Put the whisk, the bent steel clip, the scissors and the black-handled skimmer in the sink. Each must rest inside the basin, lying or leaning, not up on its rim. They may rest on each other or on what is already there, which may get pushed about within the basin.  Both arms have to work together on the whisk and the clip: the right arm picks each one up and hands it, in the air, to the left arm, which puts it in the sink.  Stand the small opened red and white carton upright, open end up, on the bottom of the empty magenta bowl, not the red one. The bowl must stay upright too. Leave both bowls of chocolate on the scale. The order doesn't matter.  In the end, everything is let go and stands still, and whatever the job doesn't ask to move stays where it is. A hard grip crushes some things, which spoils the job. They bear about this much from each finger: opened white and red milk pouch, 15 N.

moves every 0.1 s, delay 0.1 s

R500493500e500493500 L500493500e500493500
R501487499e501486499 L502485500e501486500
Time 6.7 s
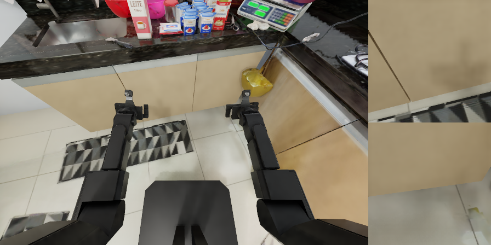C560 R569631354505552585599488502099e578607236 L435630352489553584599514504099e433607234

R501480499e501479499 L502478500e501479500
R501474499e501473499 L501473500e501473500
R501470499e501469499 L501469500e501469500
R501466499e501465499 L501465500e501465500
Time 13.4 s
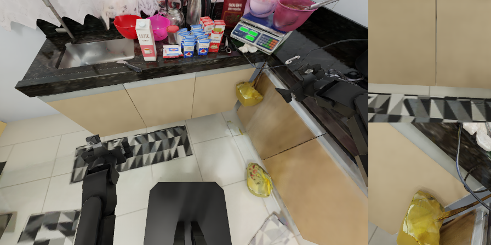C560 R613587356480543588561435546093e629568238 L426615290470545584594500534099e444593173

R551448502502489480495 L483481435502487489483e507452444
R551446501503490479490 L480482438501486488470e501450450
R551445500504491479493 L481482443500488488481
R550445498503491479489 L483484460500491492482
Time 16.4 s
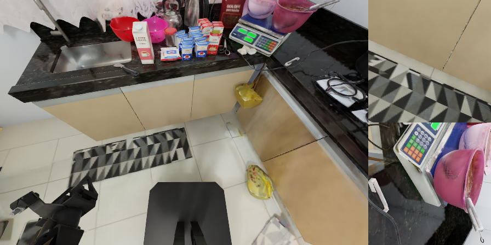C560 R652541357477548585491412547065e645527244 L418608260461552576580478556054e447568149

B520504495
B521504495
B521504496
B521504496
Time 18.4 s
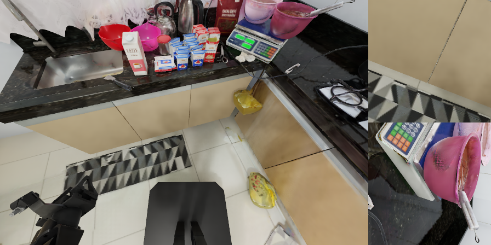C561 R651537358477548585491412547065e644523244 L416604261461552576580478555054e446564150

B520504496
B520504496
B520504496
B520504496
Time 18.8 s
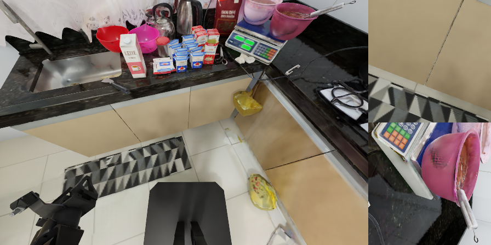C560 R651541358476548585491412547065e645527244 L418607258461552576580478556054e448568148

B520504495
B520504495
B520505496
B520505496
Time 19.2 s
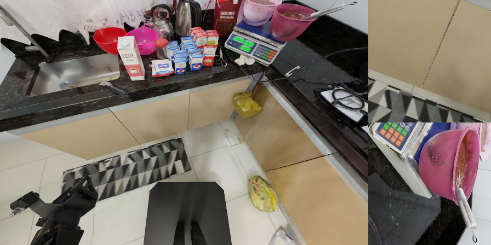C560 R653543356477548585491412547065e646528242 L419609259461552576580478555054e448569148

B521505496
B521504496
B521504495
B520504495
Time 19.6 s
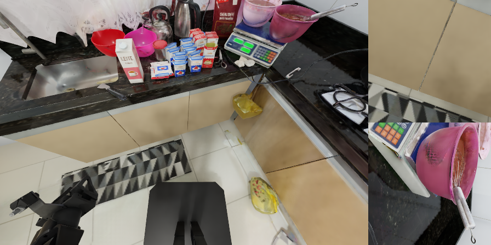C560 R653540356477548585491412547065e646526243 L419607259461552576580478556054e448567148

B520504496
B520504496
B520504496
B520504496
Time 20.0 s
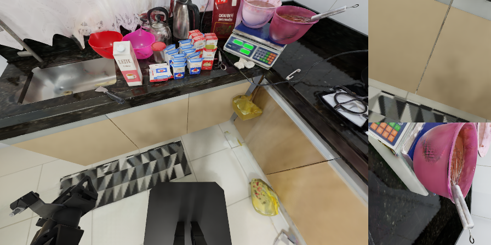C560 R650541356477548585491412547065e644527242 L416608258461552576580478556054e446568147

B520504496
B520504496
B520504495
B520504495
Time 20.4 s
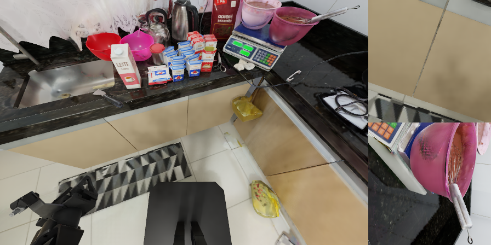C561 R652542355477548585491412547065e645528241 L418609258461552576580478555054e446569147

B520505496
B520505496
B520505496
B520504496
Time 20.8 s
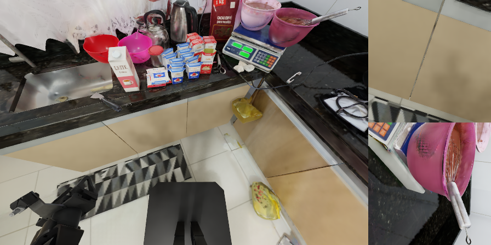C560 R653541353477548585492412547065e646527239 L419608256462552576580478555054e447568145

B520504495
B520504495
B520504495
B520504496
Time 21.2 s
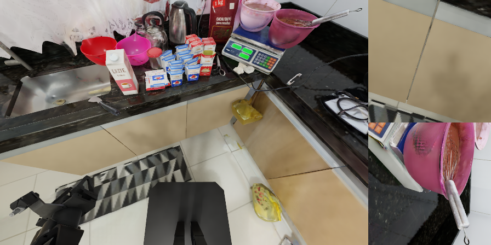C560 R654542354478548585492412547065e646528241 L419608258462552577581478555054e448569147

B521504496
B521504496
B521504496
B520504496
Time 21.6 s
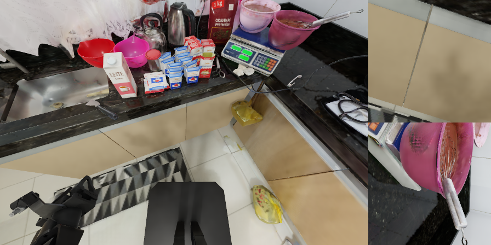C560 R653542357477548585491412547065e646528243 L419608260461552576580478555054e448569149

B520504496
B520504496
B520504495
B520504495
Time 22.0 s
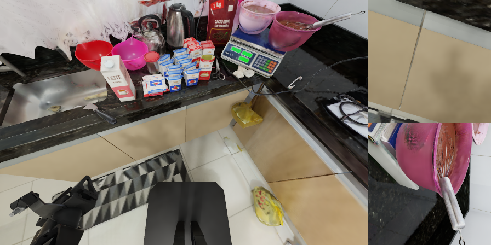C560 R651542356477548585491412547065e644527242 L417608258461552576580478556054e447568147

B520504495
B520505496
B520505496
B520504496
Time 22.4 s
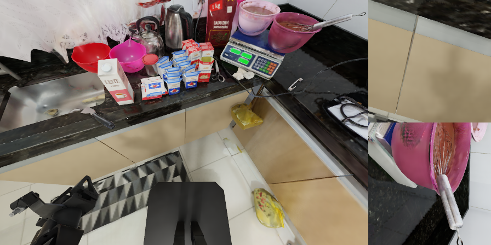C560 R652543358476548585491412547065e647528244 L419609258460552576580478556054e450569147

B520504496
B520504496
B520504496
B520504495
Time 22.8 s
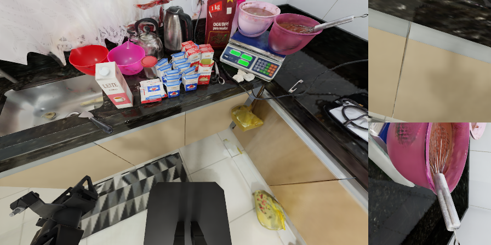C560 R652541358476548585491412547065e646526244 L419607257460552576580478556054e449567147

B520504495
B520504496
B520504496
B520504496
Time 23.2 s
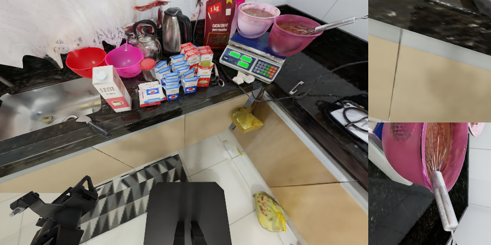C560 R653542357477548585491412547065e646528243 L419609259461552576580478556054e448569148

B520503496
B520503495
B520503495
B521503496
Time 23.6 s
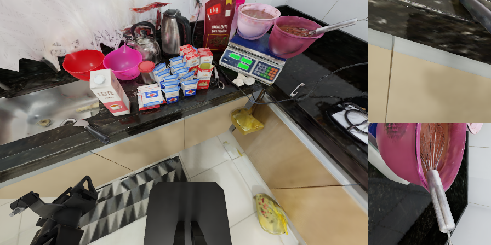C560 R648540363476548585491412547065e643526249 L415607263460552576580478556054e446567152

B521503496
B521503496
B521503496
B520502495
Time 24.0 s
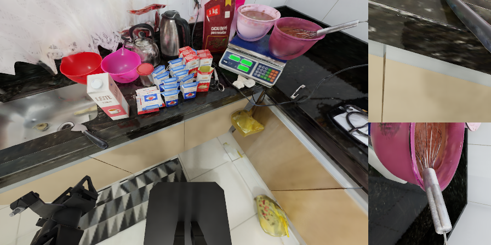C560 R654541357476548585491412547065e649527243 L421608257461552576580478556054e451568147

B520502495
B520502496
B520502496
B521502496
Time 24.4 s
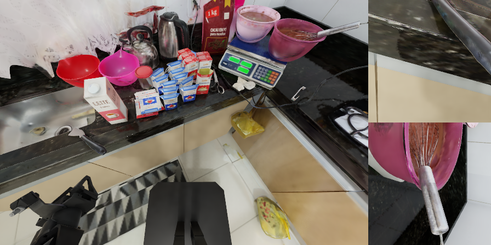C560 R655539356478548585492412547065e646525242 L419605261462552577581478554054e447566150

B521502496
B521501496
B521501495
B520501495
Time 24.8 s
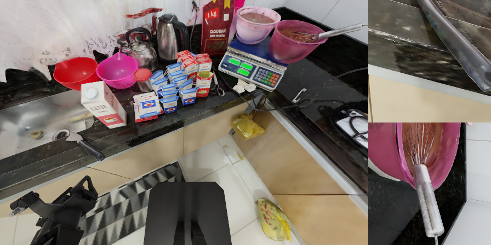C560 R657542353478548585492412547065e649528239 L422608257462552577581478555054e450569146

B520501496
B520502496
B520502496
B521502496
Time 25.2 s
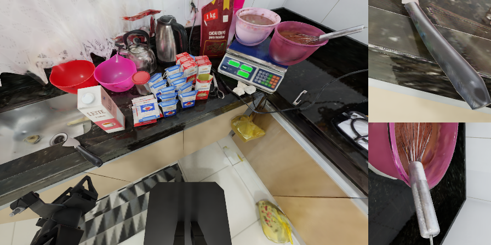C560 R653542356477548585491412547065e646527242 L419608258461552576580478555054e448568147

B521502495
B521501495
B521501496
B516500497
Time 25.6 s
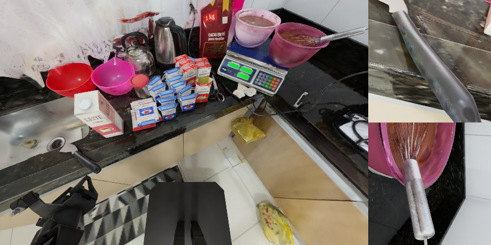C560 R653544355477548585491412547065e645529241 L418610257461552576580478555054e447570146

B511500498
B506500499
hold
hold
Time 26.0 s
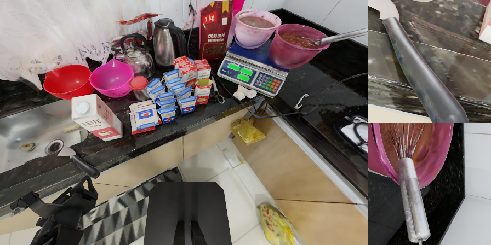C560 R653543356477548585491412547065e645529242 L418610259461552576580478555054e447570148

hold
R501501503499502497500 L499500502499498498500
R502503505499503494500 L497501504498495497500
R502508512498505488500 L493500512498491493500
R499511518497506483500 L491499520498488490500e499538530
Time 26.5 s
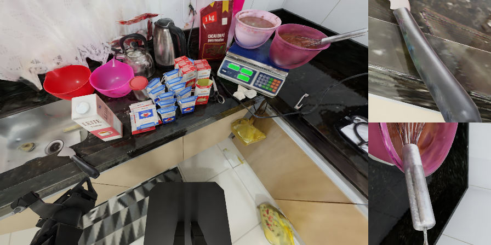C560 R657545357489551585486414550065e645529244 L417613258460559570575477562054e447575151

R493514526497505483500 L488497524498485489500e497545540
R494516529497505484500 L488497524496485489500
R494516530498502491500 L489497527497486488500
R496516528 L488498528498486488500
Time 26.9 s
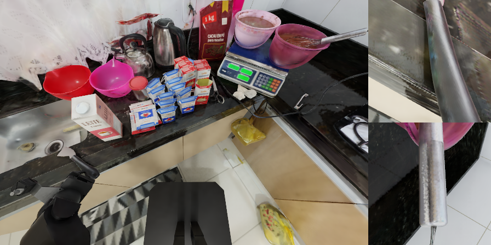C560 R656551367506555583471421554065e642532252 L412615264457573554553472580054e446590166

R504516524 L485506525498489492500
R506515521 L483515524498492495500
R504511516 L484522515497495497500
R502507511 L484519511
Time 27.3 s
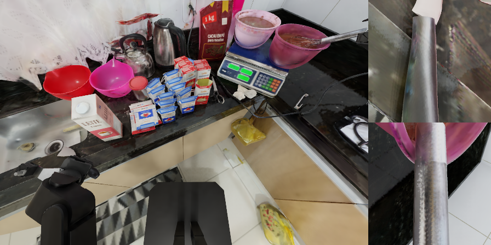C560 R657557374506555583472421554065e640534259 L408617272459577548541469586054e443600180

R502502506 L490515506
R501498503 L492510504
R499498503500500500460 L494504504500500500460
R499498503500500500460 L495502503500500500460
